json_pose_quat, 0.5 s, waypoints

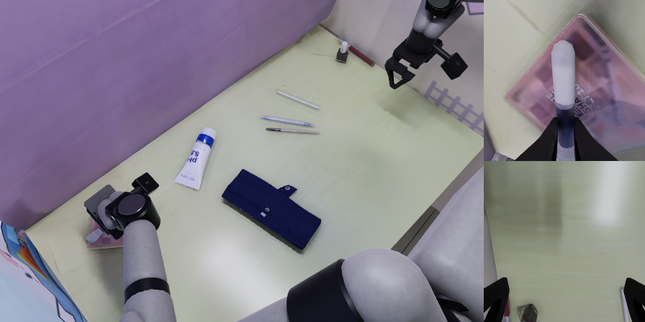R 288 -457 153, 0 0 -100, 0 100 0, 88. L 556 252 33, 35 10 -93, -94 0 -35, 12. Camera 103 303 889, 35 -37 -86, -72 -69 0
{"right": {"position": [0.288, -0.457, 0.153], "rotation": [0.000, 0.002, -1.000, 0.002], "gripper": 0.088}, "left": {"position": [0.556, 0.252, 0.033], "rotation": [0.160, -0.701, 0.689, -0.090], "gripper": 0.012}}

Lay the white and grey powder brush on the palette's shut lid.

{"right": {"position": [0.288, -0.458, 0.153], "rotation": [0.000, 0.001, -1.000, 0.003], "gripper": 0.090}, "left": {"position": [0.554, 0.253, 0.031], "rotation": [0.162, -0.703, 0.687, -0.085], "gripper": 0.027}}
